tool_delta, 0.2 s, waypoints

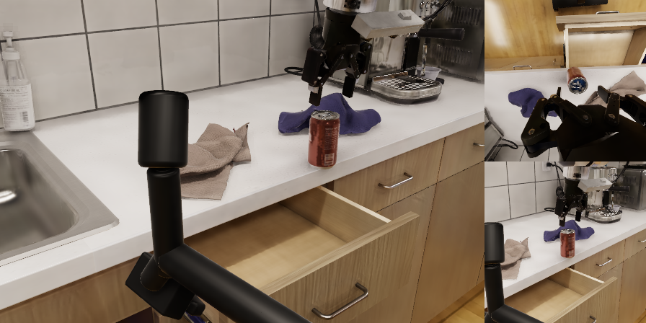R 166 246 843, -8 99 10, -80 0 -60, 84. Camera 568, 0 40 92, 100 0 0

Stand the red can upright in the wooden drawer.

R500505563500499500501
